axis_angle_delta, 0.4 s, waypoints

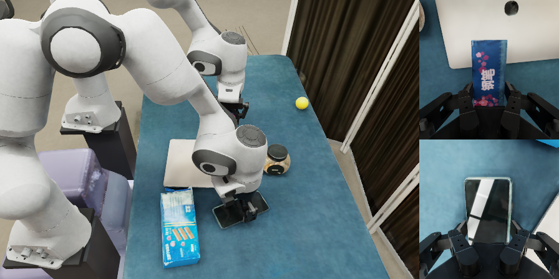R 510 -173 13, 0 0 -100, -38 92 0, 71. L 488 143 78, 0 -1 -100, -99 15 0, 50. Camera 406 -640 847, 1 67 -74, 100 -2 0

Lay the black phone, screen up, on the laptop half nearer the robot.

right position: 0.1 0.0 3.4; rotation: 0.59 -0.79 -0.15 0.1; gripper: 3.1
left position: 0.7 -7.8 -0.7; rotation: 0.01 -0.01 1.00 6.4; gripper: 5.0
